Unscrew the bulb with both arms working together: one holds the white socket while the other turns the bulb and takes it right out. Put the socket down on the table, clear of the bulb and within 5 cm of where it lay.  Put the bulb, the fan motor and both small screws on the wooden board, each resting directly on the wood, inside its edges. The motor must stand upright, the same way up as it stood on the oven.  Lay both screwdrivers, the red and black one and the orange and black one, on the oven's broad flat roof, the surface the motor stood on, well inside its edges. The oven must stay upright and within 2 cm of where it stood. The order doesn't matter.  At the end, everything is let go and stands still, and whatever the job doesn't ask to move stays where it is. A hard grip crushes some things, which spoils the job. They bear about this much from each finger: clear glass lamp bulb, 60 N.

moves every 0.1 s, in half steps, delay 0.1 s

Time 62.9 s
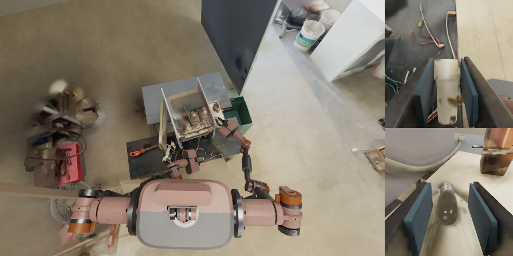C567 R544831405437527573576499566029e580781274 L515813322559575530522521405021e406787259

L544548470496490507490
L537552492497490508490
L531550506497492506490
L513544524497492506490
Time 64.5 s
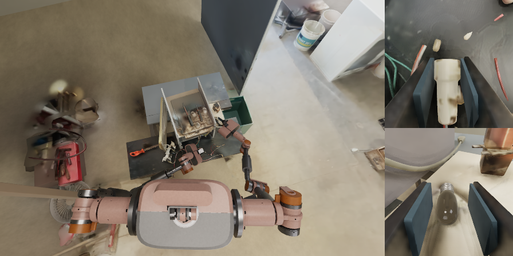C567 R544831405437527573576499566029e580781274 L511837343538585537541520411021e416784267

hold
hold
L500500500500500500514
L500500500500500500514
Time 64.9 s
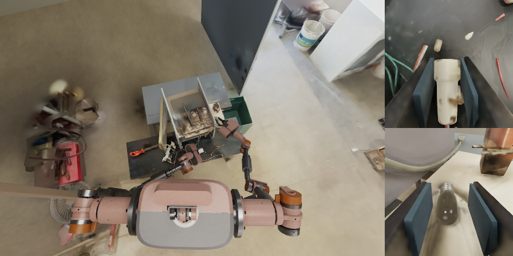C567 R544831405437527573576499566029e580781274 L511837343538585537541521411024e416784268

L500502500500500500506
hold
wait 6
L496486496
L493472493
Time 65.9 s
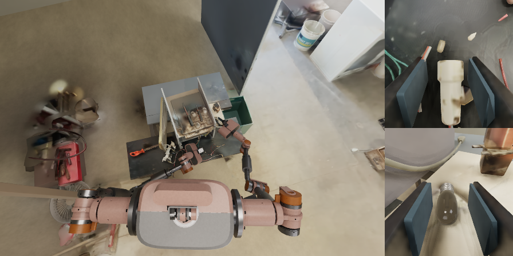C567 R544831405437527573576499566029e580781274 L511836343538585538541521411034e415784268

L494460480499500501500
L497452469496500504500
L503452441493500507500
L507454417489498508500e526498480
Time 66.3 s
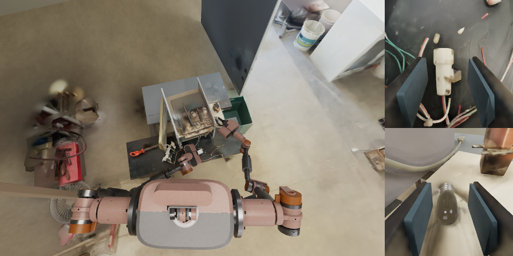C567 R544831405437527573576499566029e580781274 L509830338535587535540520411034e416784266

L499460411487498510500e521500476
L486464418489500508500
L466468435490500507500
L452472449490500507500
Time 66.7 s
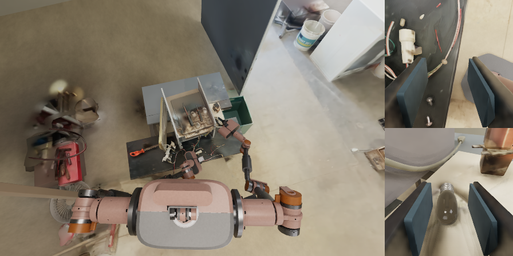C567 R544831405437527573576499566029e580781274 L507822321529592528540514410034e419784262

L424470463487498510500
L400468470486498511500
L397470481486498511500
L400474490486496511500
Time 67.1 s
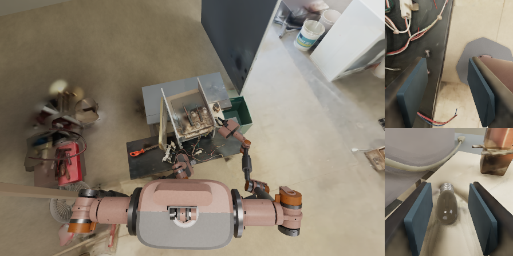C567 R544831405437527573576499566029e580781274 L491816313521596520540510409034e416785259

L397474495486496511500
L391474498486498511500
L394474498487498510500e459502530
L398476500487496510500e456500532
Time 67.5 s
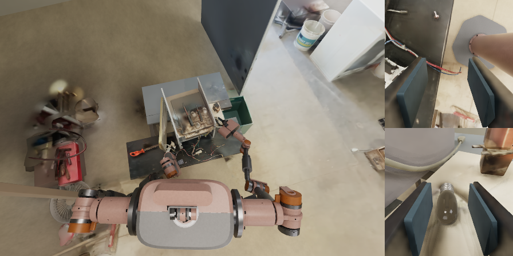C567 R544831405437527573576499566029e580781274 L469812311512599509541503409034e410786260

L428482501491498508500
L455488503496498504500
L480494500
L494498500
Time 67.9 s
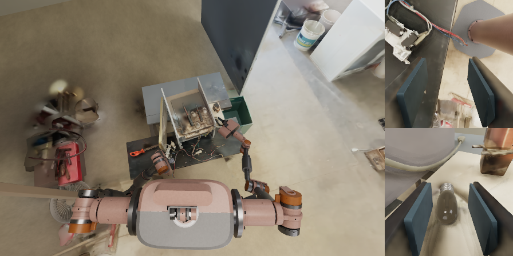C567 R544831405437527573576499566029e580781274 L456809310508600503542500409034e405786264

hold
hold
R506488494
R510478487
R523472477501494496500
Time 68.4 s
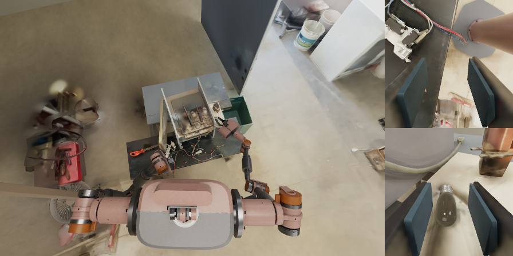C567 R544829404437526573576500565029e581782273 L456808310508600503543500410034e405786264

R533474468500490492500
R548488452499482482500
R560500438497474475500
R548506430497472475500
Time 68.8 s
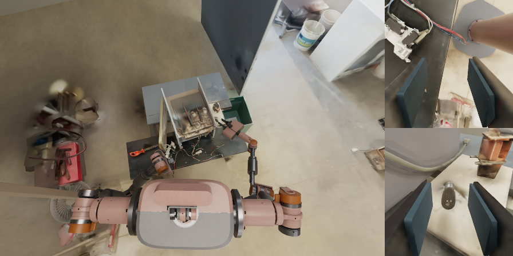C567 R551825396432532566569495572029e587784267 L456808310508600503543500410034e405786264

R531506427499474476500
R503502415497472475500
R483496409496470473500
R459488397497464469500
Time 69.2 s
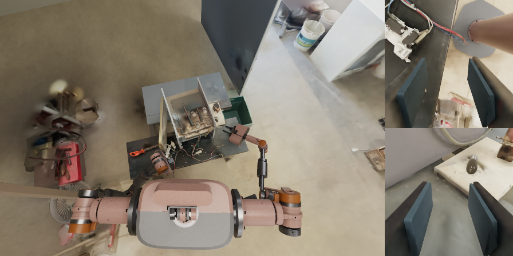C567 R555825381427546552552486585029e599785261 L456808310508600503543500410034e405786264

R443482385497458466500
R430480384497456463500
R426480388497456460500
R420482402497458463500
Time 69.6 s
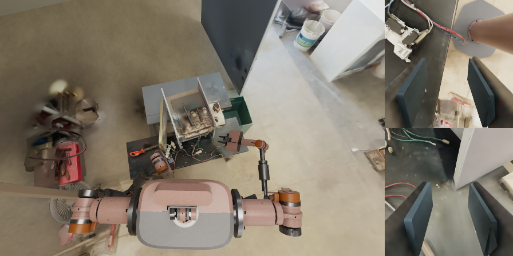C567 R543822358429565529521481596029e604785256 L456808310508600503543500410034e405786264

R418484415499460467500
R407482420497460466500
R399482418496456465500
R391488427497456466500
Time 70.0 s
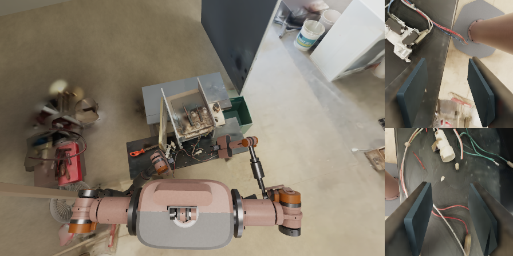C567 R527820339443582507489483598029e601784263 L456808310508600503543500410034e405786264

R393498437499460467500
R390512451499460467500
R388524464496460467500
R405530478496466473500
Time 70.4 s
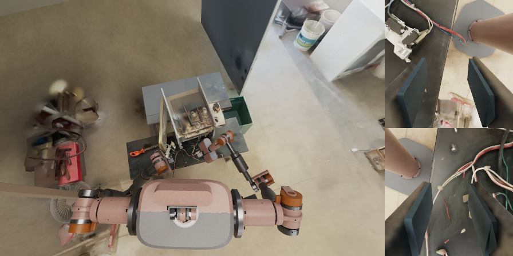C567 R505821327464593492459492591029e586781277 L456808310508600503543500410034e405786264

R425532487497472477500
R459530496499486487500
R482526499500494494500e494488520
R496516499e508496511
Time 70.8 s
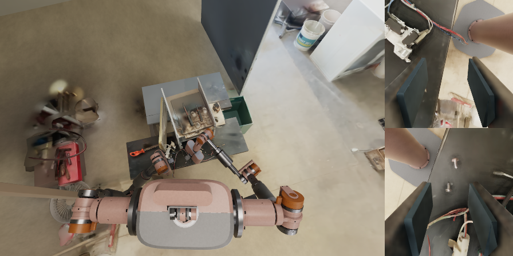C567 R492827325478596486444499583029e571776287 L456808310508600503543500410034e405786264

R500506500
hold
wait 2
R503510500
R504520501
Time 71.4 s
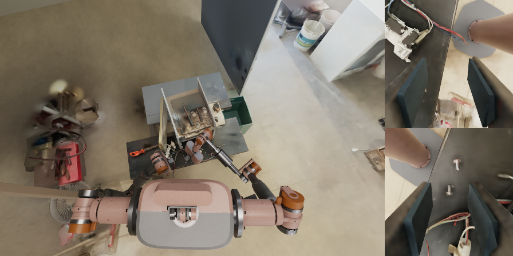C567 R491829324479597486443500582029e572775288 L456808310508600503543500410034e405786264

R504536501
R504548501
R504542499e514502503
R503528500e516498507
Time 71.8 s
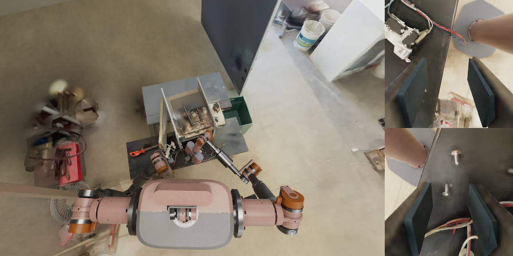C567 R492836325478597486443499582029e573776287 L456808310508600503543500410034e405786264

R503514500500500500494
R501504501500502500494
R500500500500500500488
R500500500500500500488
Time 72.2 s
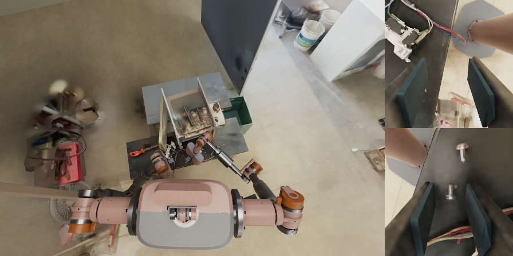C567 R492838325478597485443500582021e574776288 L456808310508600503543500410034e405786264

R500500500500500500490
R500500500500500500491
R500500500500500500494
R500500500500500500495
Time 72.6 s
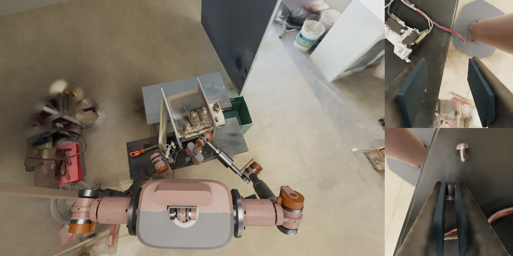C567 R492838325478597485443500582007e574776288 L456808310508600503543500410034e405786264

R500500500500500500495
R500500500500500500495
R500500500500500500504
hold
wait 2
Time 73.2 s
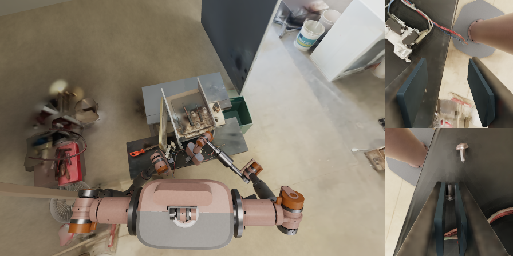C567 R492838325478597485443500582007e575776288 L456808310508600503543500410034e405786264

R503486500
R504474501
R511468500500504503500
R516462499500506503500
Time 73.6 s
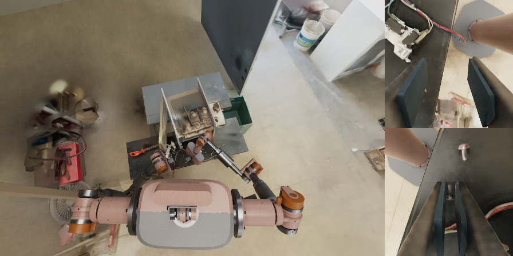C567 R493836325478597486444500583007e576776288 L456808310508600503543500410034e405786264

R530456496500510506500e541504502
R538448496501514507500e554506497
R562444506500518508500
R575438513500522511500
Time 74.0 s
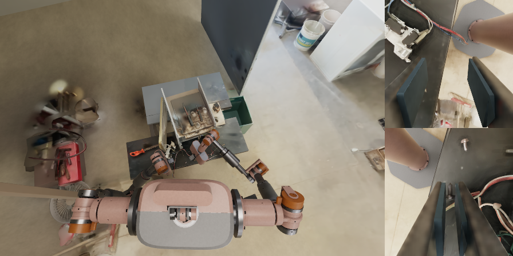C567 R499826325473596488451498587007e584777288 L456808310508600503543500410034e405786264

R588452526500524511500
R592468533500524511500
R604484546500528511500
R614492553501530513500
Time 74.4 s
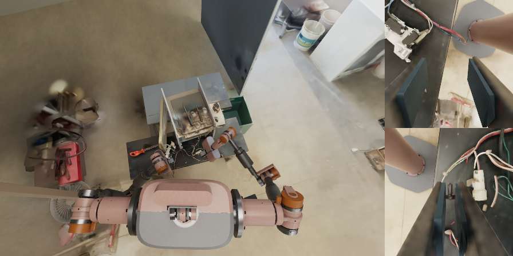C567 R517817330464593492467495594007e599778283 L456808310508600503543500410034e405786264

R620502564500532514500
R618508568500532514500
R614510578499532513500
R609510584497532514500
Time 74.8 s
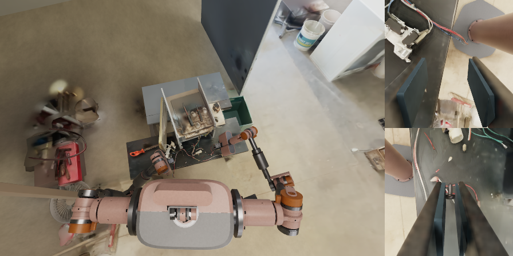C567 R539817343454589502489492599007e614778276 L456808310508600503543500410034e405786264

R592506590499532516500
R579504591500530514500
R559502596500526511500
R543500603500526511500
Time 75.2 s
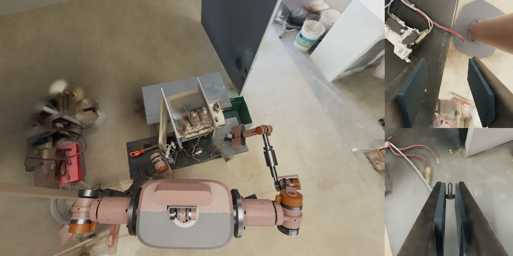C567 R557819361446584512510493599007e620775276 L456808310508600503543500410034e405786264

R524500615499528513500
R511504619499528513500
R488514624500528514500
R474524627500530517500
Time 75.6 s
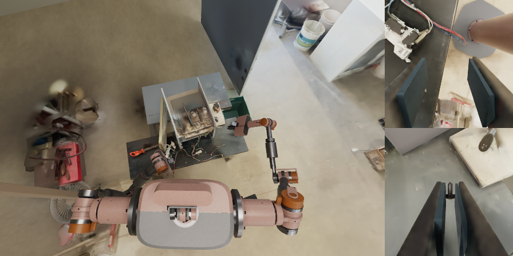C567 R562820385443579523531495595007e616772287 L456808310508600503543500410034e405786264

R464532614499528516500
R461536600499526513500
R467540569500518508500
R473544544500512506500
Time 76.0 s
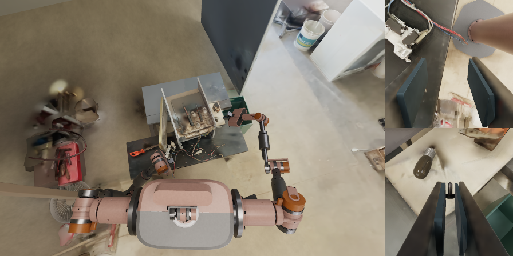C567 R557826407442574534549498587007e605767299 L456808310508600503543500410034e405786264

R483536520499506504500
R489526506
R494510503
hold
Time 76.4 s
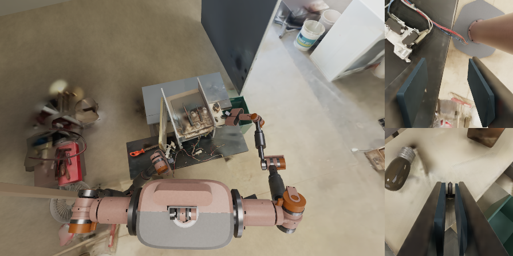C567 R554833411441572536552500585007e600765303 L456808310508600503543500410034e405786264

hold
hold
hold
R500500500500500500514
R500500500500500500513
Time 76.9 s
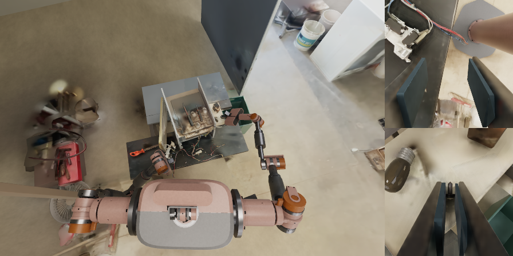C567 R554833411441572536552500585010e600765303 L456808310508600503543500410034e405786264

R500500500500500500505
hold
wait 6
R503488497
R507476493
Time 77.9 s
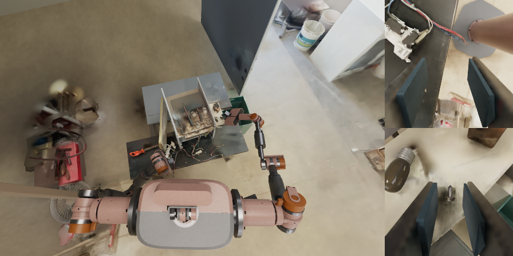C567 R554833411441572536552500585020e600765302 L456808310508600503543500410034e405786264

R514468477501494496500
R520466463503490494500
R529470429503480492500
R536474403503472489500
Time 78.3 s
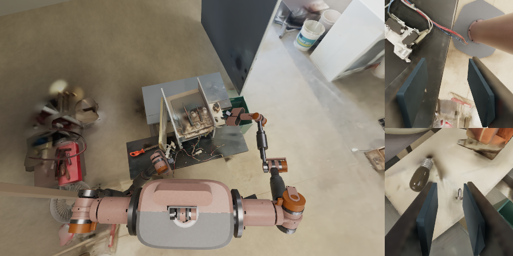C567 R555825405440573534547498588020e605768298 L456808310508600503543500410034e405786264

R534480381504468484508
R529482373504468484508
R512490378504470487500
R500492390504472487500
